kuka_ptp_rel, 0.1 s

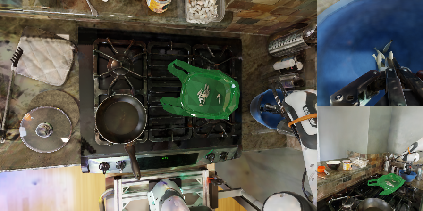R joints -40 30 -11 -102 7 130 -38, 420 -495 44, -2 1 -100, 29 96 1, 4. Camera 452 209 770, -1 -21 -98, 0 -98 21

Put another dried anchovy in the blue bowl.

PTP_REL {A1 0.06, A2 0.00, A3 -0.05, A4 0.01, A5 -0.12, A6 -0.06, A7 0.07}
GRIP(2.0)
